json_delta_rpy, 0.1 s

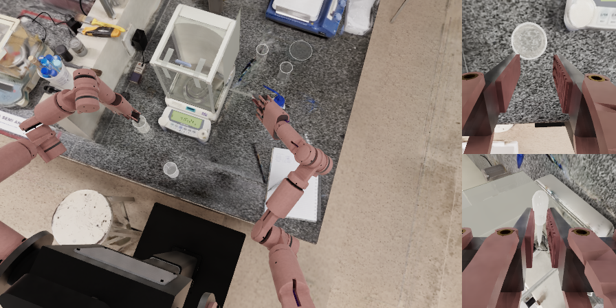R 639 -144 253, 61 55 -57, -62 -11 -77, 11. L 465 269 163, 8 -5 -100, -3 -100 5, 31. Camera 169 -216 1220, 26 9 -96, 32 -95 0

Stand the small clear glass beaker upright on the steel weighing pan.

{"right": {"grip": 0.00}, "left": {"position": {"x": 0.1, "y": -13.2, "z": -13.7}, "rotation": {"roll": -1.8, "pitch": -4.0, "yaw": -2.6}, "grip": 0.37}}
